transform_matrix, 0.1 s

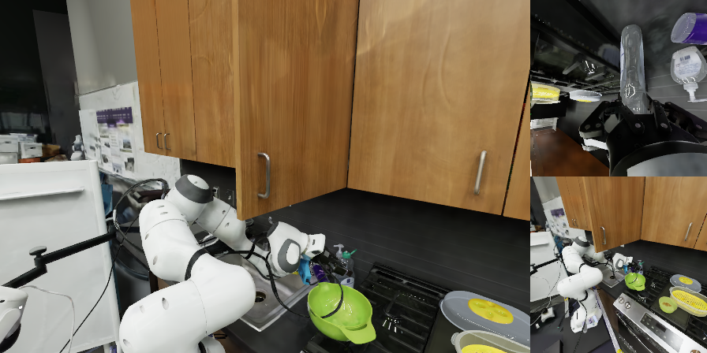R 625 186 164, 78 -33 -54, 39 92 0, 52. Camera -97 -447 722, 48 85 -20, 87 -49 0
matrix: -0.494 0.395 0.775 0.625 0.213 0.919 -0.332 0.186 -0.843 0.001 -0.538 0.164; gripper: 0.052

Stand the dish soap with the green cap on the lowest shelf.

matrix: -0.505 0.387 0.771 0.607 0.208 0.922 -0.327 0.188 -0.838 -0.005 -0.546 0.232; gripper: 0.012
